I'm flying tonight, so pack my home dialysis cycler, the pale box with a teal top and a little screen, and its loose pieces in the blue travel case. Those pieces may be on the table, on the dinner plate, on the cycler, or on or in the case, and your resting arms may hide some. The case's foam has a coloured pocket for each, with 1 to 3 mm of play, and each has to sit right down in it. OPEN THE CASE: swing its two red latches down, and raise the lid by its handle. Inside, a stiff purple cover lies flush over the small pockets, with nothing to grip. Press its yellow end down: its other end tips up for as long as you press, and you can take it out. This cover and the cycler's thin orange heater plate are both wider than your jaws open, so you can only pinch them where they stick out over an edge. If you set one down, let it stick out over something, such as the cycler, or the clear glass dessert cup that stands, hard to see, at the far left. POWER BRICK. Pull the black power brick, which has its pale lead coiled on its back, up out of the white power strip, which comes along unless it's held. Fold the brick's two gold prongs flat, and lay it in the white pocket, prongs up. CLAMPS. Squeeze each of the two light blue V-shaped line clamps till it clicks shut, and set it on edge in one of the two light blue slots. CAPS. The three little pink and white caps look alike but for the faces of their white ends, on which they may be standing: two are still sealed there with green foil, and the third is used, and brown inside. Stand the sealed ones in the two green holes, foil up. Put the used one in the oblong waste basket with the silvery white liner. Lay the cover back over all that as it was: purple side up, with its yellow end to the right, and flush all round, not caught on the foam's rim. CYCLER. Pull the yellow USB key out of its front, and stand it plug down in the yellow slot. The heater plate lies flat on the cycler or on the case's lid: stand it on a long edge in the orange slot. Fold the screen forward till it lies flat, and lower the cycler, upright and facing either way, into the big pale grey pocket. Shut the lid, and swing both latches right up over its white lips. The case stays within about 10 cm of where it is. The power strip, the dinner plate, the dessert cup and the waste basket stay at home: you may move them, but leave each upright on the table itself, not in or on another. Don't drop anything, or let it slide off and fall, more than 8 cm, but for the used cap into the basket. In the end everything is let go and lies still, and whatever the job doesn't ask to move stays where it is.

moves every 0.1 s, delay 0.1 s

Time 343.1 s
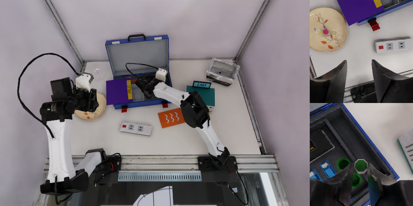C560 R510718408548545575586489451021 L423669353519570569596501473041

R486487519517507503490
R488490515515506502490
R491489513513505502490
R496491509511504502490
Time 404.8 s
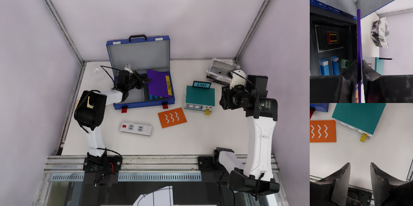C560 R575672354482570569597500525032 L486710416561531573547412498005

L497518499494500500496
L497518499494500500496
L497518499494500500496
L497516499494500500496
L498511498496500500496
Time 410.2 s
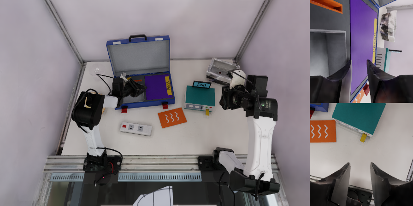C560 R575672354482570569597500525032 L477721408563536569545411505023

L499497504
hold
hold
hold
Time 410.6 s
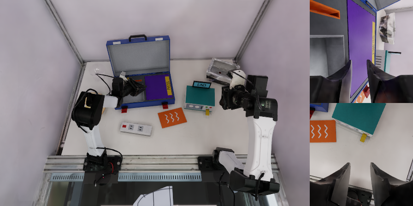C560 R575672354482570569597500525032 L477720410562534570546411503023

hold
R499514503500503500500 L497493494
R498529507501507500500 L492486489500501502500
R497542510502510500500 L488479485
R498527509504509500500 L489484488
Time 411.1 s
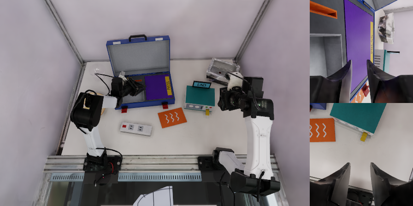C560 R574679354483573567597501523032 L476717409562533571546411501023

R501520513507511500507 L486490481497502507500
R502521518509513501507 L483499473495504512500
R500534518507514501505 L478500466493505516500
R501525514506512501500 L483502472494504513500
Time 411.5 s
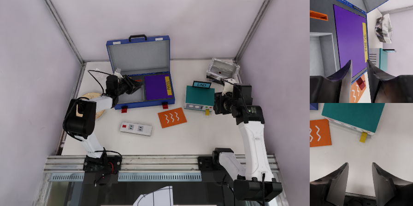C560 R574690356489572569599500515038 L471708406560533573551414497023

R502521516507512501500 L482502471494505514500
R502521519509514501500 L482507468492505515500
R500532518508514500500 L477506464492505518500
R500523514507512500500 L482505471493504514500
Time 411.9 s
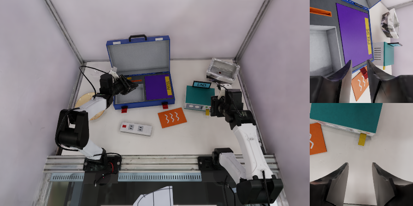C560 R573702358496571570600500506039 L465702399557538573562422493023

R502521516508513501500 L481502471493504514500
R503522519509514501500 L480503471493504516500
R501533519508515501500 L475499468493504518500
R501524515507512501500 L481495476495504514500
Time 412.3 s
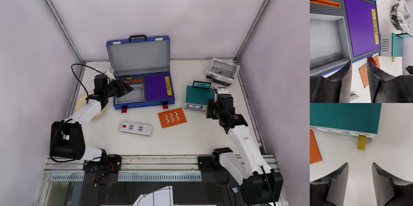C560 R573712360503569572600499496039 L459699391553546571572431491023

R502514515507511501500 L480488476497504514500
R503505515508510501500 L478489474496504516500
R501505513508508500500 L475489469495504518500
R501505509506506500500 L472484467496504519500
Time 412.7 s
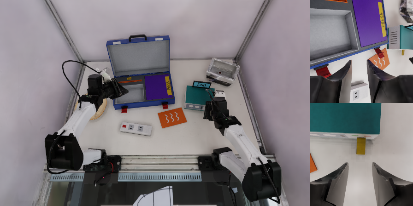C560 R573720363509568573599499488039 L452694384549552570580442488023

R502503506504505500500 L472483465496505519500
R502497505504504500500 L472487465495505519500
R502497504503503500500 L472489463494505520500
R502498503502502500500 L472489462494505520500
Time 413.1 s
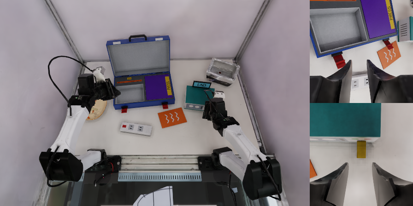C560 R573721364511566575599500486039 L444685377541557572589457483023

R502499502 L472489463494505519500
R501499501 L472488462494505519500
L472488463494505519500
L475489464493505518500
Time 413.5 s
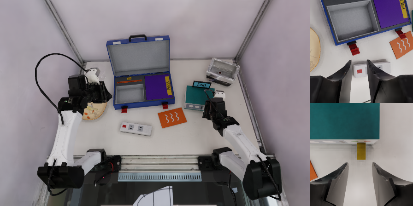C560 R573721365512565575599500484039 L435678368532562572595475479023

L482495471493504513500
L485497475493503511500
L487499478493503510500
L487497480493502509500
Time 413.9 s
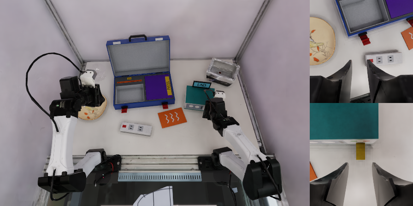C560 R573721365512565575599500484039 L429674361525565571596489476023

L489495482494502507500
L491497484494502506500
L493498486494502505500
L494499487494502504500
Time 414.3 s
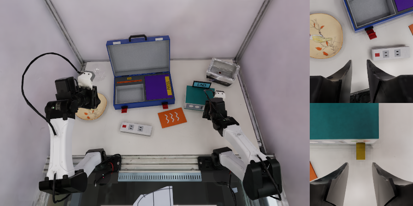C560 R573721364512565575599500484039 L426671357521567571597496475023

L495498488495501503500
L495498488495501503500
L496498489495501502500
L498499491495501501500
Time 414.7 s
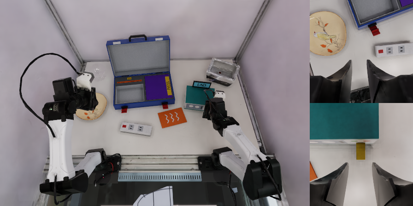C560 R573721364512565575599500484039 L424670355519568571596501474023

L499501494495500500500
L501502495495500499500
L501502496495500499500
L501502496495500499500
